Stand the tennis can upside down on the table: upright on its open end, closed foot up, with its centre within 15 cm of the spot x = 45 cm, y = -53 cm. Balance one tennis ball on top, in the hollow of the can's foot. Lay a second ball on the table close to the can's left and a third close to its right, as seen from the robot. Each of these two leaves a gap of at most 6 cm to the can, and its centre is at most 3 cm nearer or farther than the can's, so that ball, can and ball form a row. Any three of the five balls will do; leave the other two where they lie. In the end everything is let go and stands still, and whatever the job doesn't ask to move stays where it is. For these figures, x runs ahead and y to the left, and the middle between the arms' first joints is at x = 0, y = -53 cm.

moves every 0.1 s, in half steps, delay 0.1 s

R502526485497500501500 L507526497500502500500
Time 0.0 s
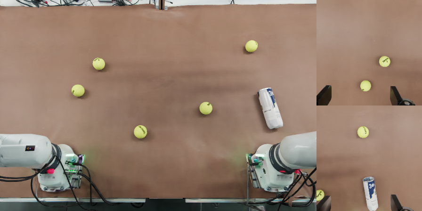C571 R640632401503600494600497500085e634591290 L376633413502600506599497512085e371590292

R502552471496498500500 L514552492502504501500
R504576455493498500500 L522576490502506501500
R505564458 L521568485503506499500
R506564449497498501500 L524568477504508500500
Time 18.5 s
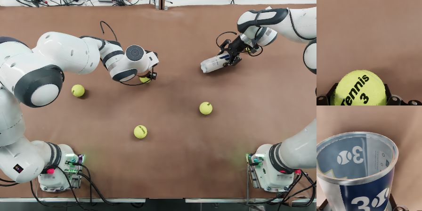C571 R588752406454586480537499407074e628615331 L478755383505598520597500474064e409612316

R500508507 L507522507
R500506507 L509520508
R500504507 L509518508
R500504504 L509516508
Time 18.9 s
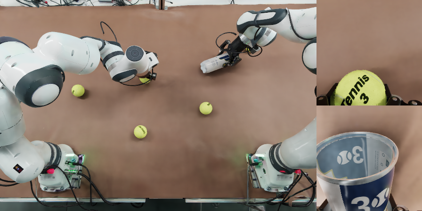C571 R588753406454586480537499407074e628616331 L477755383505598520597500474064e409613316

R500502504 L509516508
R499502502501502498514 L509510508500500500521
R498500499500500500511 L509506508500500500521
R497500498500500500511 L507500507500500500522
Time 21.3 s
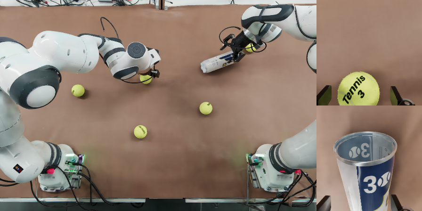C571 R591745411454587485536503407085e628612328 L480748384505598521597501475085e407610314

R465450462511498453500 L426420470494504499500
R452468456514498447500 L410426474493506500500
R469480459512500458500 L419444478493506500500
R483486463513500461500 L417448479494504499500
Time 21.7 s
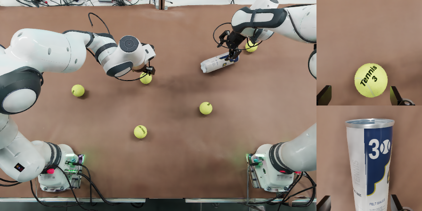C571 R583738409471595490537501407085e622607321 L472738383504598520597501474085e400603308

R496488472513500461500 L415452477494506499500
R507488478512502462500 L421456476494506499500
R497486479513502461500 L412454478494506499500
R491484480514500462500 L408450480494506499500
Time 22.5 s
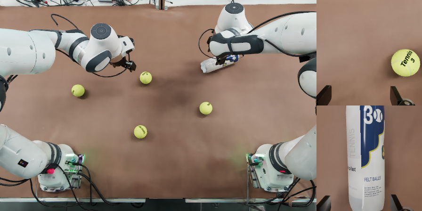C571 R572738402504600501537500407085e610604313 L449727382504599514596501471085e387594298

R489486484516502460500 L406454481496506500500
R490488486514502459500 L405454483496506500500
R490488494513502461500 L408456485497506498500
R496488507512502470500 L430466487
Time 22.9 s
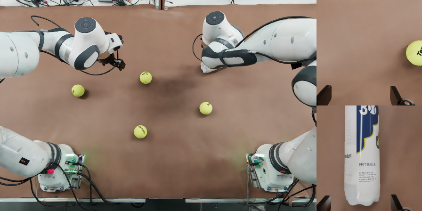C571 R566737397519598508537500407085e605604309 L437721381503599511595501469085e381591291

R495490516513502472500 L440470486
R497490520511502474500 L449474487
R498490518510502476500 L454476487
R497488517509502478500 L455478489499504497500
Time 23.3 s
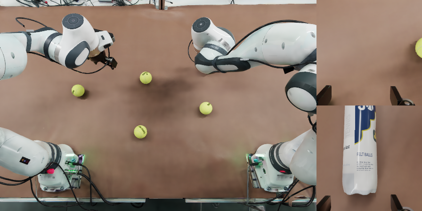C571 R562737395527596510538499407085e601606308 L429718381503599511595501468085e378589286

R500488519510502480500 L460480489
R503488521510502480500 L465480488
R507488523510502480500 L470482488
R507486523510502480500 L471482489
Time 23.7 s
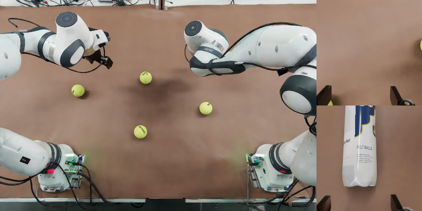C571 R558737393532594511537499407085e598607308 L424716381502599510595501468085e376589284

R505486522511502483500 L471482489
R507486523511502483500 L473484490499502497500
R513486525510502485500 L478486491
R517486525508502486500 L485488490
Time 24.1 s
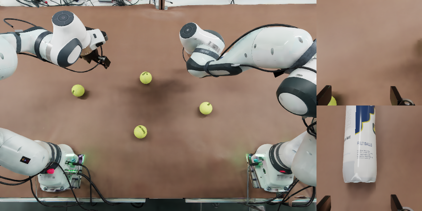C571 R556738393534593512537499407085e596608308 L422715381502599510595501468085e375589283

R521486527508502486500 L489488491
R522486528508502486500 L489490491
R521484527507502488500 L491490492
R514488523506500490500 L492492495
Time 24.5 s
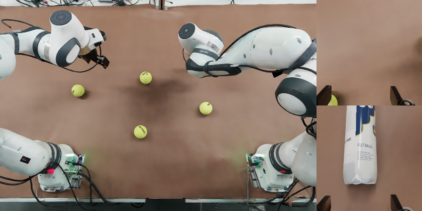C571 R557737394537592513537499407085e596608308 L421715380503599510594500467085e375588282

R508492514504500493500 L496494495
R503498507
hold
L504504500
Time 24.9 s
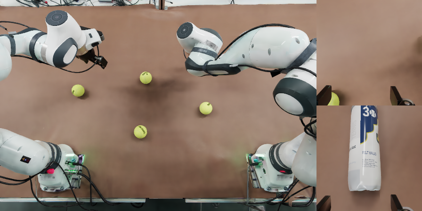C571 R558736396540590515537500407085e595609308 L419713379504599510594500467085e374588279

L505504503
L503504502
L502504504
L502504504
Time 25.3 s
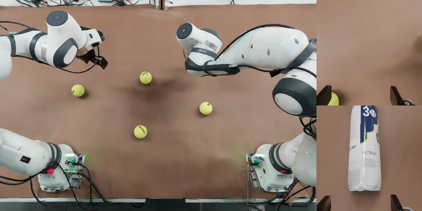C571 R558736396540590515537500407085e595609308 L420713379504599510594500467085e374588279

L502504504
L502504504
L502504504
L502504504
L502504504
L502502504
L501502506
L501500506
L501498506
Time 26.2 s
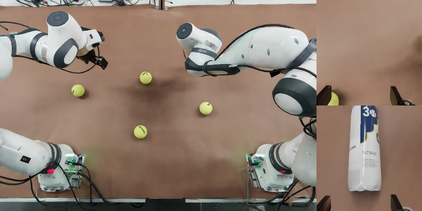C571 R558736396540590515537500407085e595609308 L419714379503599510594500467085e374588280

L502498504
L502498504
hold
hold
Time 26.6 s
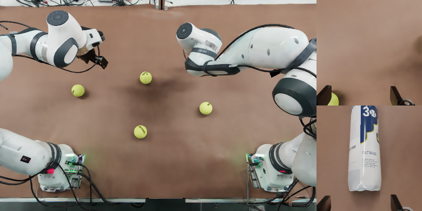C571 R558736396540590515537500407085e595609308 L420714380504599510594500467085e374588280

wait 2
R517524503
R534548510
R533550511
R542564517
R540568518501500503500
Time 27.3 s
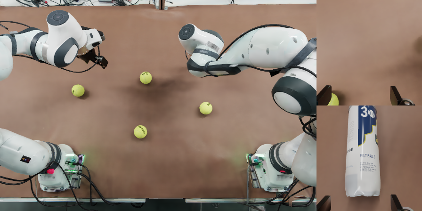C571 R562739397540590515536499407085e595610309 L420714380504599510594500467085e374588280

R533562516
R531556515
R526548514
R522542514
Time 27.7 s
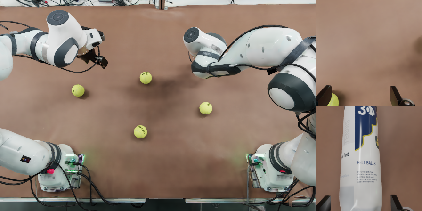C571 R567747398540591514535499406085e594612312 L420714380504599510594500467085e374588280

R519538512
R517534511
R515532510
R515530510
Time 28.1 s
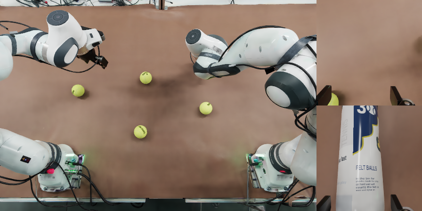C571 R570751399540591514535499406085e594614314 L420714380504599510594500467085e374588280

R515528510
R515528510
R512524507
R508520505
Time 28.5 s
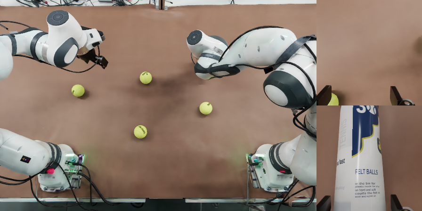C571 R571753400540591514535499406085e594615315 L420714380504599510594500467085e374588280

R507516504
R504514505
R505512503
R503510502
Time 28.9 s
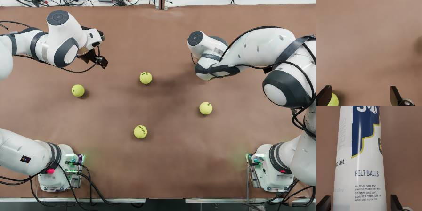C571 R572754401539591515536500407085e593615315 L420714380504599510594500467085e374588280

R502504501500500500460
R500500500500500500460
R499498502500500500460
R497498501500500500460
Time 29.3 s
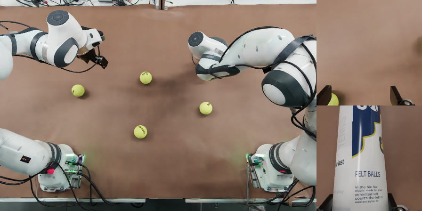C571 R572755401539591515536500407074e593616316 L420714380504599510594500467085e374588280

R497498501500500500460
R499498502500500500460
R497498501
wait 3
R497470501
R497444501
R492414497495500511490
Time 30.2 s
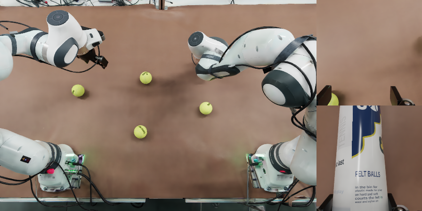C571 R572755401539591515536500407074e594615315 L420714380504599510594500467085e374588280

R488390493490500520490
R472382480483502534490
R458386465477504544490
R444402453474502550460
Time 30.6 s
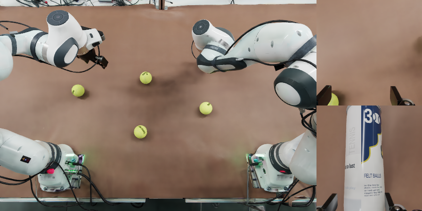C571 R568741404530594514537502407064e599609312 L420714380504599510594500467085e374588280

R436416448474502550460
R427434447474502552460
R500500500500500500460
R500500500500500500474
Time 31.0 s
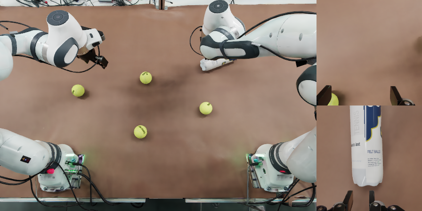C571 R560728401507600505536502407017e608603309 L420714380504599510594500467085e374588280

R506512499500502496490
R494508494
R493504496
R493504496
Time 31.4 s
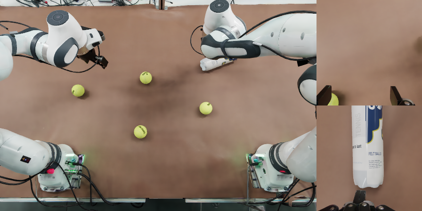C571 R561729402509599506537502407000e608603309 L420714380504599510594500467085e374588280

R491514492503504488540
R489522488507504474540
R487528487510504461540
R486530489511504455540
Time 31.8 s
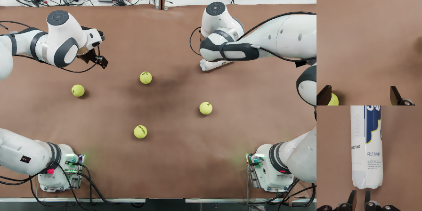C571 R561730401515599508536502407020e606604309 L420714380504599510594500467085e374588280

R486526496510504461540
R490522505508502472540
R496518510507502478533
R503514511504502482521
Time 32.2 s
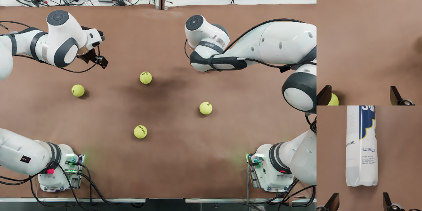C571 R558734397530594512537501407071e599607309 L420714380504599510594500467085e374588280

R504512509504504482508
R499512506505504484500
R499508506504502486500
R499504506504502490500
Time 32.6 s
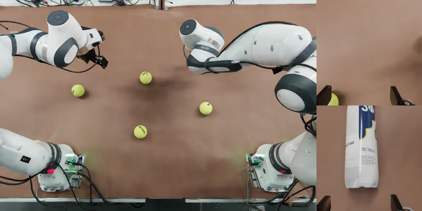C571 R558737397536592514536500407085e596609310 L420714380504599510594500467085e374588280

R502498508503502492500
R504496509501502494500
R506494509501502494500
R505496508501502494500
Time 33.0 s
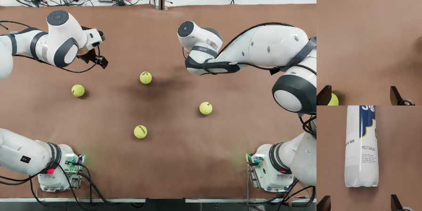C571 R557738398537592514536500407085e595610310 L420714380504599510594500467085e374588280

R503498507501502494500
hold
hold
hold
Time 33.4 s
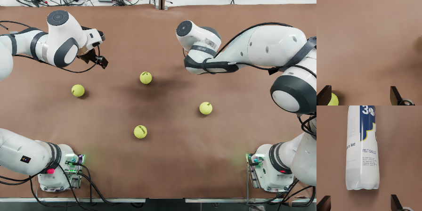C571 R558737398540591514535499406085e594611310 L420714380504599510594500467085e374588280

hold
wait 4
R516522505
R533546511
R533546511
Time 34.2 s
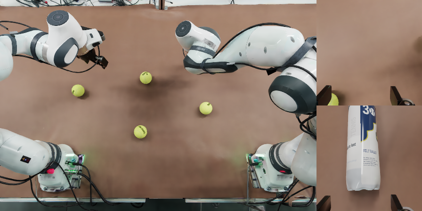C571 R558738399541590514535499406085e594612311 L420714380504599510594500467085e374588280

R538560514
R538562512
R532554509
R532548506501498506500
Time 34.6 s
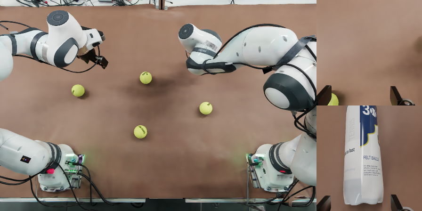C571 R564745402542590514534499406085e593615314 L420714380504599510594500467085e374588280

R526542504501498506500
R522536502501498506500
R521532501
R517528499
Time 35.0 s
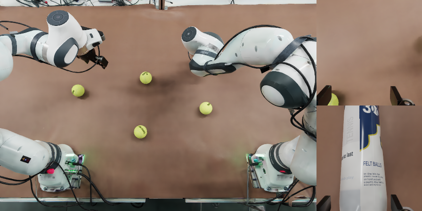C571 R567750403542590515535499406085e592617316 L420714380504599510594500467085e374588280

R515526498
R515524498
R515524498
R515524498
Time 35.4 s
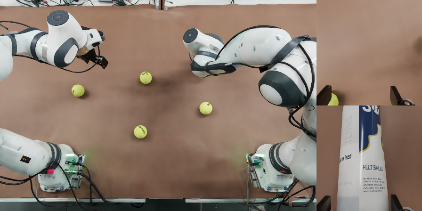C571 R569753404542590515535499406085e592618317 L420714380504599510594500467085e374588280

R512520496
R508514495
R506510494
R504508493
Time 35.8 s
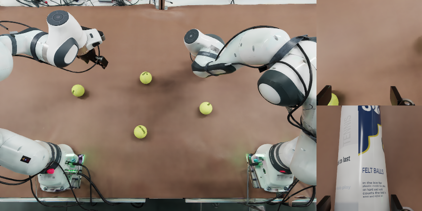C571 R570755404542590515535499406085e592618317 L420714380504599510594500467085e374588280

R504508493
R504508493
R506506494500500504460
R504502493498500503460
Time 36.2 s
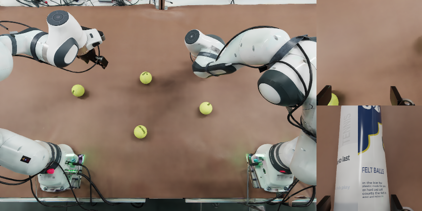C571 R570756404541590515535500406084e592618318 L420714380504599510594500467085e374588280

R501498494499500502460
R499494494499500502460
R499496494499500502460
R499496494499500502460
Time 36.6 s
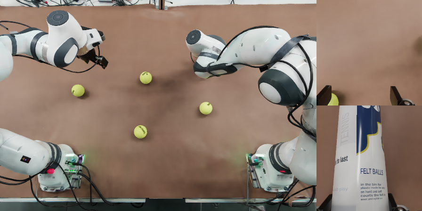C571 R571756404540590515535500406075e593618318 L420714380504599510594500467085e374588280

R498496496
R498496496
hold
hold
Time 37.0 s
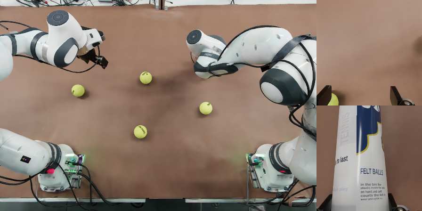C571 R571756403540591515535500406075e593618318 L420714380504599510594500467085e374588280

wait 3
R501474503
R501448503
R494418499495500511490
R490396494489500521490
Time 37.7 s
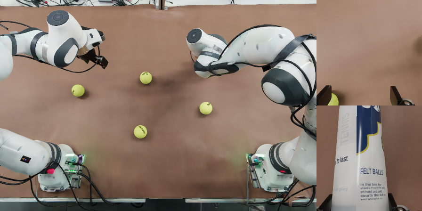C571 R570753404539591516535501406075e595616317 L420714380504599510594500467085e374588280

R474390481483500534490
R460392470478500543490
R443406462475500548490
R431420459474498550490
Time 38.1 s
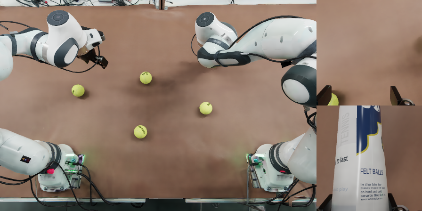C571 R566737404524596511534502406075e603608313 L420714380504599510594500467085e374588280

R424438459475498551490
R420450462475498551490
R416458464475498551490
R415462466477498552490
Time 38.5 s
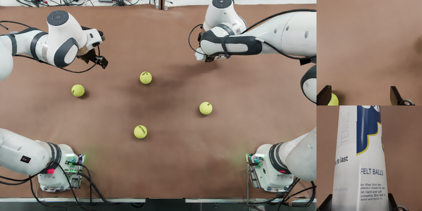C571 R555726400499600501534501406075e610602309 L420714380504599510594500467085e374588280

R414464467477498552490
R413464469477498552490
R410466470479498553490
R408466473479498553490
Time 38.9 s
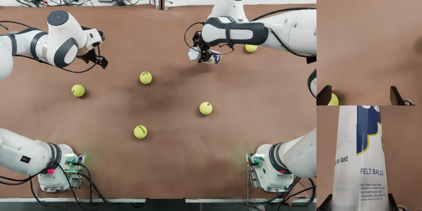C571 R544721395474596491534501406075e613601309 L420714380504599510594500467085e374588280

R405466474478498554490
R402466476478498554490
R398468478479500556490
R393470483478500557490
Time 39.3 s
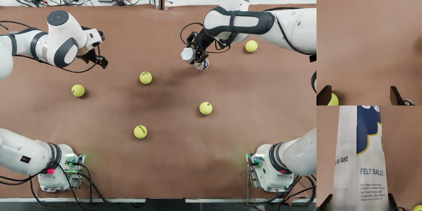C571 R532716390452586483534500406075e615601310 L420714380504599510594500467085e374588280

R389474485478500557490
R385474487478498557490
R410480500484498544490
R407482505487500544490
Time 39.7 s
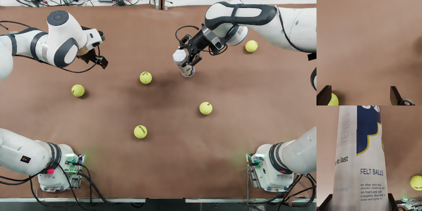C571 R520712384434571475534499406075e615603313 L420714380504599510594500467085e374588280

R406480507488502542490
R404480503488502542490
R424484509490500534490
R436496512491500530490
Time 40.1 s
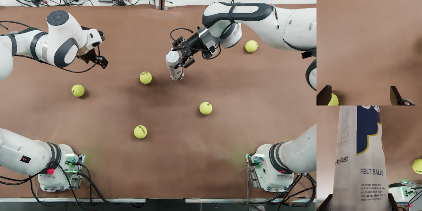C571 R510711381424559472534499406075e615606317 L420714380504599510594500467085e374588280

R444506517493502526490
R448510519493502526490
R452512520494502525490
R455510519493502522490
